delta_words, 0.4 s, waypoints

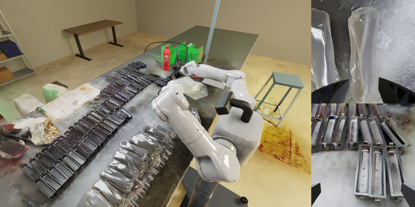R 116 695 1167, -67 58 45, 59 5 81, 89. L 104 743 788, 0 94 34, -100 1 -1, 44. Camera 819, 0 65 76, 100 0 0

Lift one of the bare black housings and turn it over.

R left 41 down 40 away 6 cw 5 tipright 4 L right 0 open 1
